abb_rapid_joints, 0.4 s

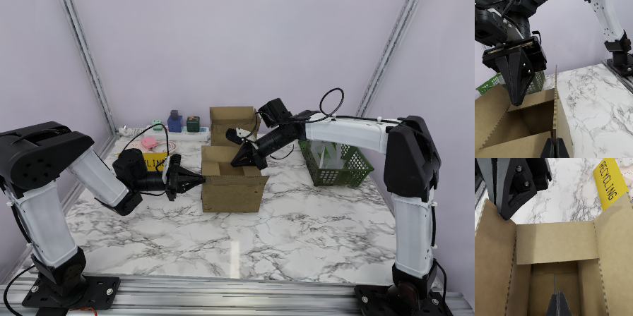R joints 41 118 98 -34 -40 -40, 316 21 178, -8 78 -61, 99 10 -1, 0. L joints -26 101 24 79 59 11, 247 116 174, 8 -100 3, -97 -9 -24, 2. Camera -207 31 640, 77 -2 -64, 1 -100 5
T_ROB_R: MoveAbsJ [41.3,118.0,98.2,-33.6,-40.4,-40.3], vmax, fine, tool0;
T_ROB_R: g_MoveTo 0.0;
T_ROB_L: MoveAbsJ [-25.9,101.3,24.4,79.4,59.4,11.0], vmax, fine, tool0;
T_ROB_L: g_MoveTo 1.6;

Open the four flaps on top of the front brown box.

T_ROB_R: MoveAbsJ [44.0,123.5,96.6,-28.0,-35.4,-37.4], vmax, fine, tool0;
T_ROB_L: g_MoveTo 0.0;
